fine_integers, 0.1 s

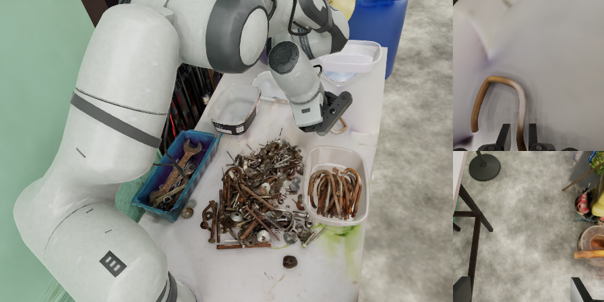R 349 -360 397, 48 -2 -88, 1 -100 3, 88. L 620 67 22, 39 -24 -89, -74 50 -45, 19. Camera -109 5 702, 60 34 -72, 33 -93 -16
34932,-36022,39742,30180,287,7781,8820,61955,6744,2155,-13371,25094,-5878,1924

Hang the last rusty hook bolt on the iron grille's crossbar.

34933,-36021,39742,30180,288,7781,8820,62050,6735,1834,-13377,25079,-5891,1344
